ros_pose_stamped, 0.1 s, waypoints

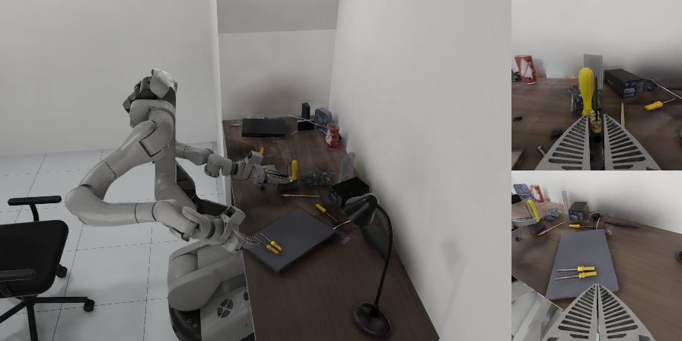R 287 -401 141, 66 35 -67, 47 -88 0, 0. L 493 77 62, 94 5 -34, 5 -100 0, 22. Camera 122 -1543 1239, 12 82 -56, 99 -14 0
right_pose: {position: {x: 0.2872, y: -0.4012, z: 0.1413}, orientation: {x: -0.886, y: -0.221, z: -0.395, w: 0.097}}
right_gripper: {position: 0.0000}
left_pose: {position: {x: 0.4933, y: 0.0774, z: 0.0621}, orientation: {x: -0.818, y: -0.019, z: -0.575, w: 0.016}}
left_gripper: {position: 0.0218}

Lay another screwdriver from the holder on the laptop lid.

right_pose: {position: {x: 0.2876, y: -0.4013, z: 0.1416}, orientation: {x: -0.885, y: -0.223, z: -0.395, w: 0.100}}
left_pose: {position: {x: 0.4914, y: 0.0763, z: 0.0614}, orientation: {x: -0.819, y: -0.019, z: -0.573, w: 0.015}}
left_gripper: {position: 0.0225}
